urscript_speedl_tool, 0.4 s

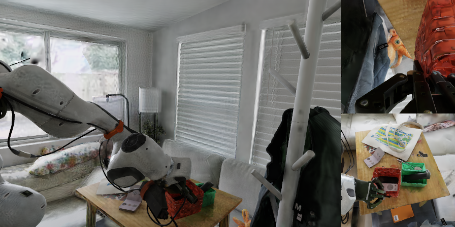R 98 403 721, 56 70 44, -50 -14 86, 5. Camera 519, 1 14 99, 100 -4 0

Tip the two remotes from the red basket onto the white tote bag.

speedl(in_tool([0.001, 0.144, -0.065, 0.26, 0.06, 0.31]), a=5)
rq_move(255)
